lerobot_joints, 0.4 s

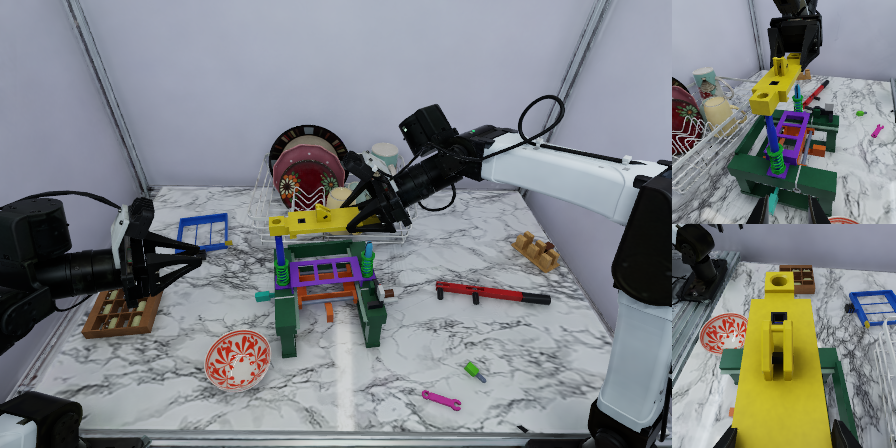R joints 35 109 98 -41 -50 -43, 308 -25 252, -11 86 -50, 99 13 -1, 51. L joints -13 38 29 -8 50 17, 201 221 259, 43 -88 -19, -90 -42 -7, 24. Camera -186 11 652, 77 -1 -64, 0 -100 2
{"right_j1.pos": 35.0, "right_j2.pos": 108.7, "right_j3.pos": 97.5, "right_j4.pos": -40.8, "right_j5.pos": -49.8, "right_j6.pos": -43.2, "right_grip.pos": 55, "left_j1.pos": -13.0, "left_j2.pos": 38.5, "left_j3.pos": 28.7, "left_j4.pos": -8.0, "left_j5.pos": 50.5, "left_j6.pos": 17.1, "left_grip.pos": 26}

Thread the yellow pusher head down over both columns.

{"right_j1.pos": 35.0, "right_j2.pos": 108.5, "right_j3.pos": 92.7, "right_j4.pos": -36.3, "right_j5.pos": -49.9, "right_j6.pos": -43.5, "right_grip.pos": 11, "left_j1.pos": -13.0, "left_j2.pos": 38.5, "left_j3.pos": 28.7, "left_j4.pos": -8.0, "left_j5.pos": 50.5, "left_j6.pos": 17.1, "left_grip.pos": 26}
